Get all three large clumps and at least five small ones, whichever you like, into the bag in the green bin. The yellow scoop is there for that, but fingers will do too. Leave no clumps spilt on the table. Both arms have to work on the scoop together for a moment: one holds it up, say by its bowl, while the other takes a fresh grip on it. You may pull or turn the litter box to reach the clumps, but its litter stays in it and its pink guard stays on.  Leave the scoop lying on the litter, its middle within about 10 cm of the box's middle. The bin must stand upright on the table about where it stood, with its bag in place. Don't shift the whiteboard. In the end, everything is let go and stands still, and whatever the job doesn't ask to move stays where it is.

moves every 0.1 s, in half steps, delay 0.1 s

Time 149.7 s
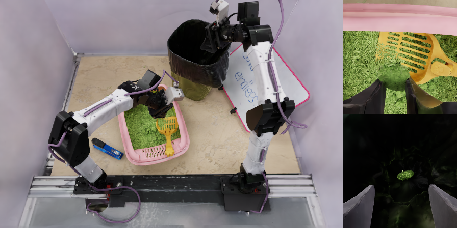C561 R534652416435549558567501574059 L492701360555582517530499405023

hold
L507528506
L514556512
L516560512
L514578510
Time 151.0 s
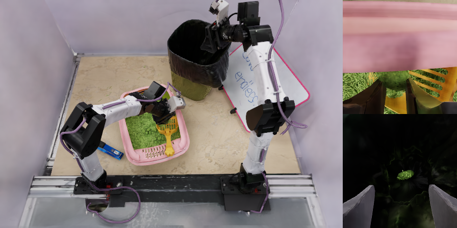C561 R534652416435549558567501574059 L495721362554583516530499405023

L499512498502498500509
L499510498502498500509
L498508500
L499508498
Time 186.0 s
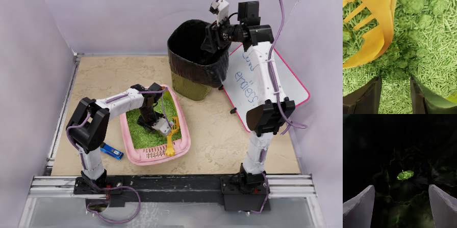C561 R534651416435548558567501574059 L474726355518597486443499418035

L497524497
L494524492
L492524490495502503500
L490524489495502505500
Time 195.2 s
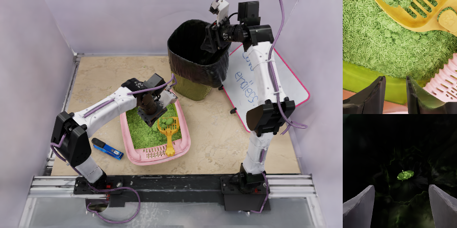C561 R534651416435548558567501574059 L478702349517598514564500423025

L502506500
L502506500
L500506500
L500506500
L500506500
L500506500
L493522494
L486542488
L481558485
L479560485
L488552497508498494500
L493546502510498492500
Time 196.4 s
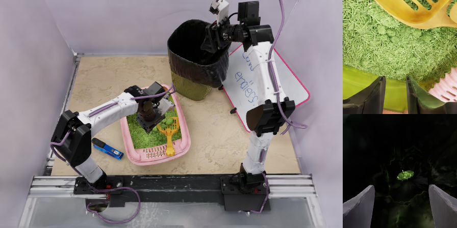C561 R534651416435548558567501574059 L474712345513599509563499423025

L500546508511498490500
L502548511510498492500
L503556513510498492500
L505566514510498494500
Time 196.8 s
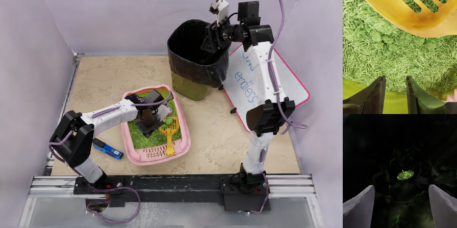C561 R534651416435548558567501574059 L473720344514599510563499422025

L505558514508498494500
L505550514505498495500
L505530514505500495500
L503518513505500495500
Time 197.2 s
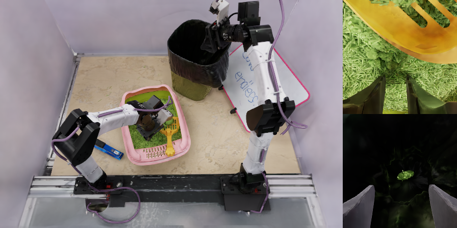C561 R534651416435548558567501574059 L473729344515598512563499423025

L500512508
L495510505
L500510508
L505510514
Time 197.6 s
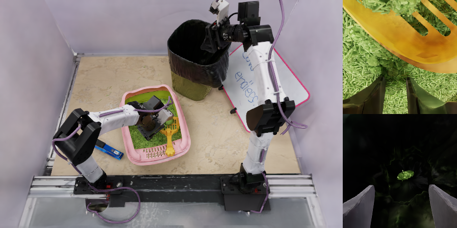C561 R534651416435548558567501574059 L474729345517598513563500422025

L510510517
L515508522
L515506522
L515506522
L514506520505498495500
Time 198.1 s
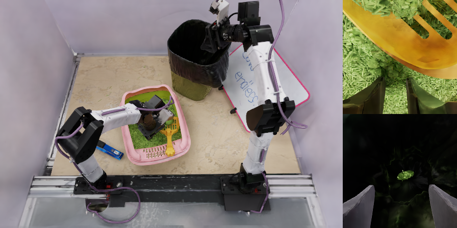C561 R534651416435548558567501574059 L474730345515598511563499422025

L513506522505498495500
L513506522505498495500
L514504520505498495500
L514504520507498496475
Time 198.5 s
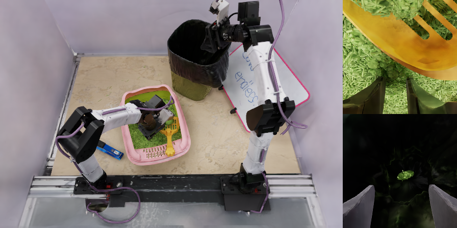C561 R534651416435548558567501574059 L474730345514598511563499422025

L514506520508498494475
L514508518506498493484
L515508514504498493491
L516478512504500493491
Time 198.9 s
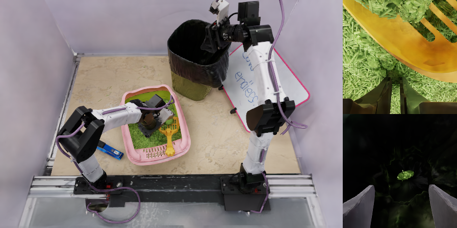C561 R534651416435548558567501574059 L474730346513598512563501423010

L516446510504500493491
L535412525510500484491
L551386537515500479491
L547398526513500481491
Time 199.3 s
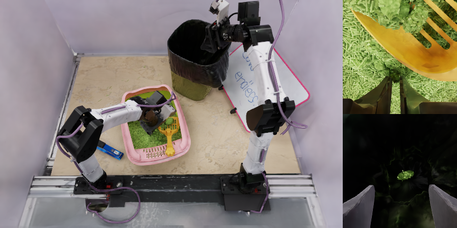C561 R534651416435548558567501574059 L478725350517597516563502423010

L536422513508498483491
L525448498502498490491
L519462490499498494491
L518464492499498494491
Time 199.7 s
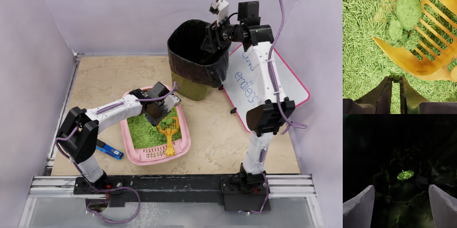C561 R534651416435548558567501574059 L484715356524594523564502423010

L516470494499498494491
L512474493499498496491
L512478493499500496491
L514478495
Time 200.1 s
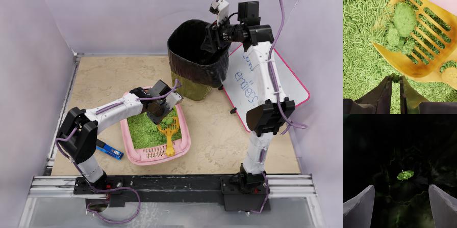C561 R534651416435548558567501574059 L487713357527593525564502423010

L512480495499500496491
L508484494
L503488488
L503488488
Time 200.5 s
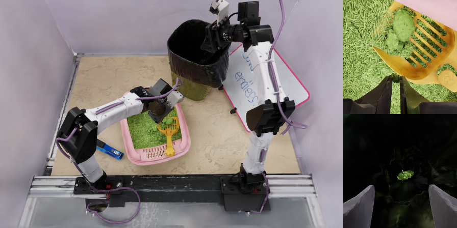C561 R534651416435548558567501574059 L489711358528592526564502423010

L503488488
L502488490
L500490492
L498492493
L497494495
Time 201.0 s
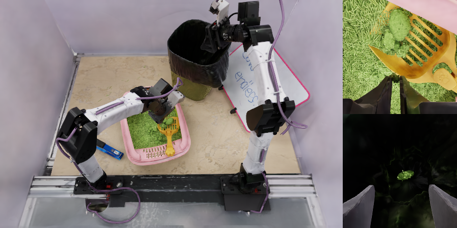C561 R534651416435548558567501574059 L489711357529593525564501423010

L499494498
L500494500
L500494502
L500494502
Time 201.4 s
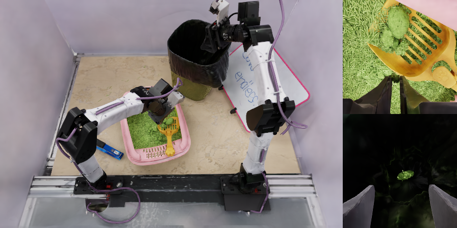C561 R534651416435548558567501574059 L489711356528593524564500423010

L500494502
L500496502
hold
hold
hold
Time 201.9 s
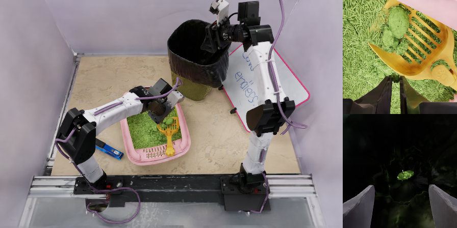C561 R534651416435548558567501574059 L489710356529592525564501423010

hold
L511520505
L520538509
L522552510
L520568509
L509570504497498505491
L502564500497498505491
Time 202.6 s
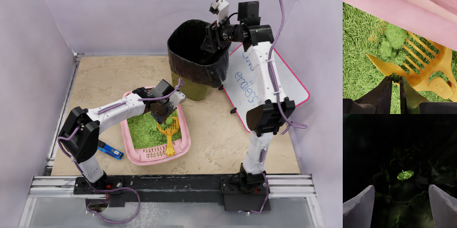C561 R534651416435548558567501574059 L492713358531591526563501423010

L500548500
L498536500
R489486477496504501491 L498532500497498505514
R477474451492510500491 L497532497497498505509
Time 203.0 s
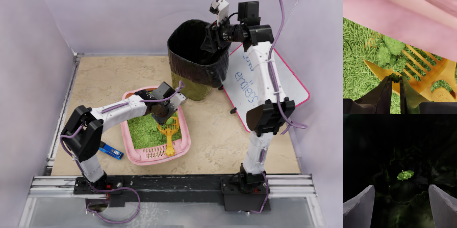C561 R534651416435548558567501574058 L493715358531591526563501423010

R468462428487514501493 L495532495497498505508
R473462432489514502500 L495532495496498507500
R472464421490516500500 L491514494494498507500
R476482420486520497500 L491488494497498505500
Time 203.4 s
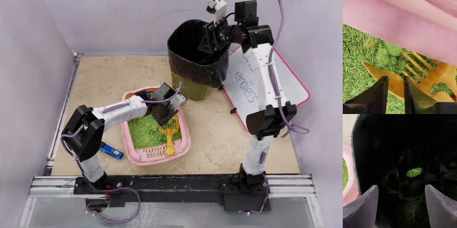C561 R530646409436549559569503572051 L493717357531592525563500423019

R470498412483522496500 L491460496
R473500432484518496500 L492456498
R477504433487520495500 L481440495509500490526
R481510434489524493500 L464430489515502481526
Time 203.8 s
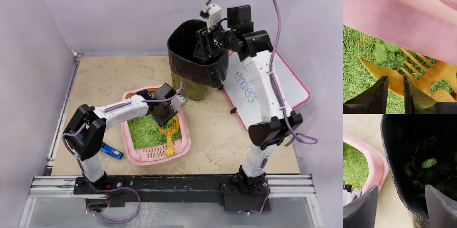C561 R525644397440553560573506568051 L492717356528593523564500423022

R476522420487526493500 L445420480521504474520
R479512435491520494500 L459430490520504478500
R481510442495522495500 L464434495520506476500
R484522449495526495500 L466442494520510476500
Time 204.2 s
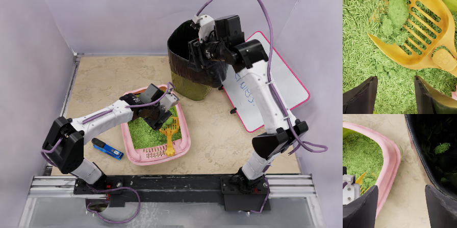C561 R519647385446559560577507563051 L485708353536588530564500423045

R480544439492528492500 L450446484521512474500
R480528454497522495500 L463446491518510478500
R480522462500524498500 L469438492521510474500
R484526465502528499500 L469444490521512474500
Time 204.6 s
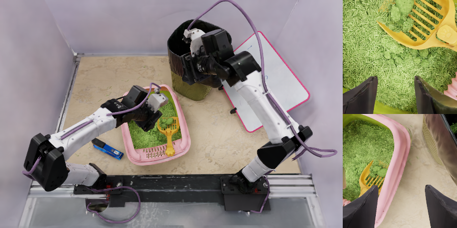C561 R515653375453565559581506558051 L478702351545582536563500422045

R478540454500530498500 L455448481521512472500
R480528464500524498500 L464452485520512478500
R481526469502526500500 L468448486522514477500
R484530471502528499500 L464454485520516476500
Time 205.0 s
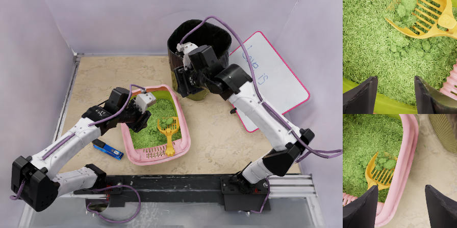C561 R511660366459568560585505552051 L471695349554573542562499422045

R480548456501530496500 L447458479521514474500
R480534462500522498500 L463460483520514478500
R483534467502526500500 L463462476520518478500
R487534470502528500500 L458472471516520477500
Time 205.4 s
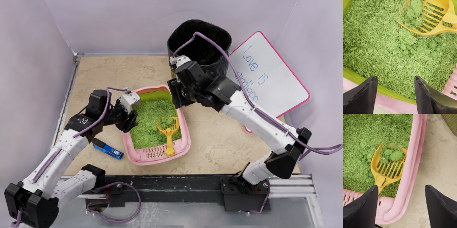C561 R507667358465572561589504546051 L463690348562562549562500422045

R483548459500530498500 L440476469516518475500
R484536465502524499500 L458476469513518479500
R485540468502526499500 L493482468510522486500
R489548470501528496500 L519492472504524491500
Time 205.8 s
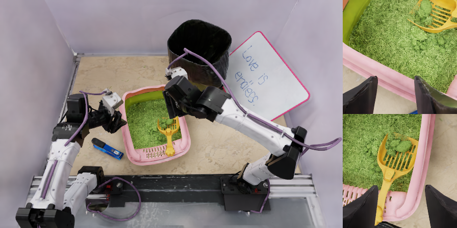C561 R504674351470573561592504539051 L452686347566552554563501423045

R483564461499530494500 L520496476501520494500
R485554468499524494500 L514498483501514496500
R486564472498526491500 L510500484501512496500
R490570473498528489500 L507500489501508496500
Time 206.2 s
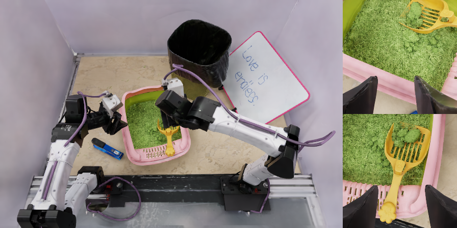C561 R500680344475575562595505532051 L453685345571550550558500418045

R492578467497528487500 L504500493
R495570468497522487500 L501500496
R505566481499522487500
R512556493501524488500
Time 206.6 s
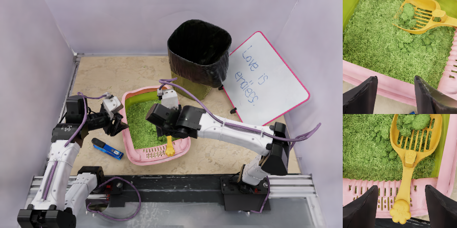C561 R496689339480578560597505525051 L455686344574549547554499416045

R512554495501522486500
R509552496501518486500
R514548495501516486500
R517540498503512486500
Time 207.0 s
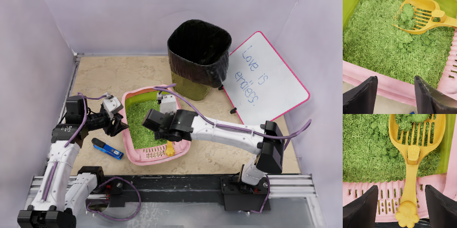C561 R494694337485579559598505517051 L455685343574548547554500416045

R517536498503512486500
R515536499504510484500
R513536499504510484500
R515536497504510484500
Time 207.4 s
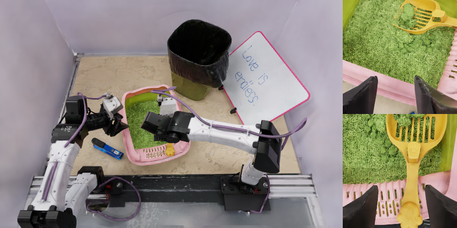C561 R494698336488580558599505513051 L454685343574548547554500416045

R516526500505508487500
R518520500507506487500
R520518503507506487500
R520516503508504485500
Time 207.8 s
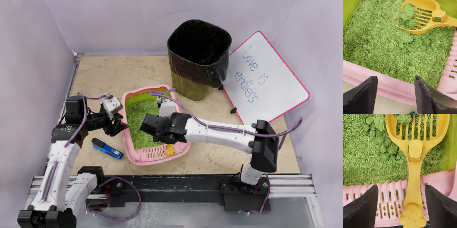C561 R494700336489581558599505512051 L454685343574548547554500416045

R519514505507504487500
R519514505507504487500
R518514502505504487500
R514512501505502489500
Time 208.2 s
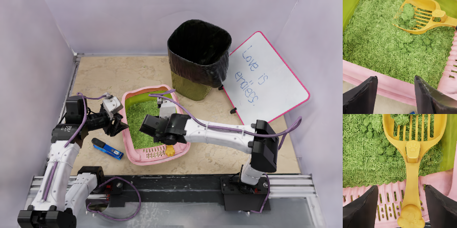C561 R495700336492580559599503511051 L454685343574548547554500416045

R510506500502502492500
R506500501
R504498501
hold
